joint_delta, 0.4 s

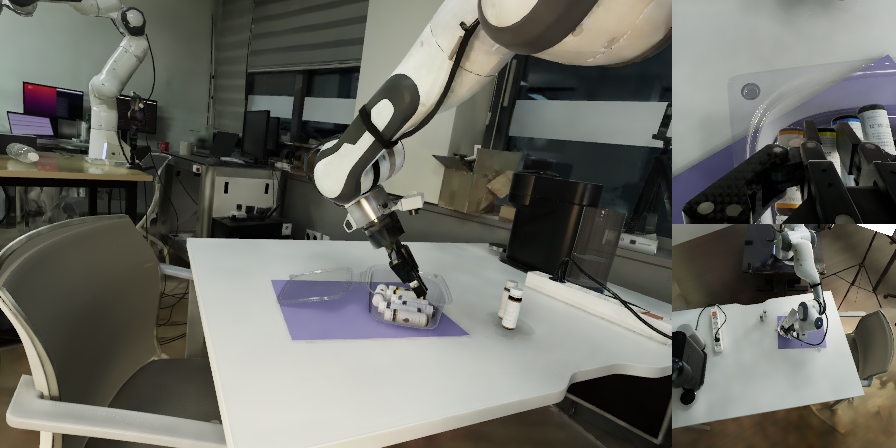R joints 15 68 -7 -60 -23 99 -40, 647 -10 43, -34 -55 -76, -85 52 0, 20. Camera -5 384 302, 94 -29 -20, -26 -96 13

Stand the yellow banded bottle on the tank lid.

R452297522256526646467480
